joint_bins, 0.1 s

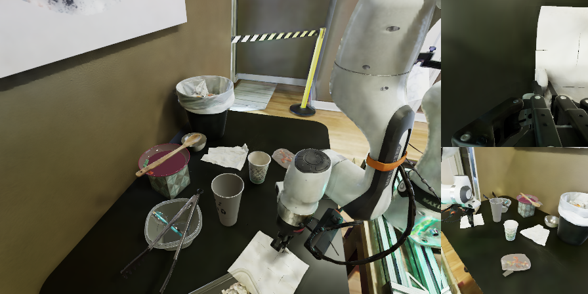R joints 30 28 -6 -155 -27 185 72, 327 182 14, 2 1 -100, 37 93 2, 9. Camera 359 558 645, 32 -74 -60, -93 -38 -2

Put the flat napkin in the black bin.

128 126 127 127 128 128 128 0
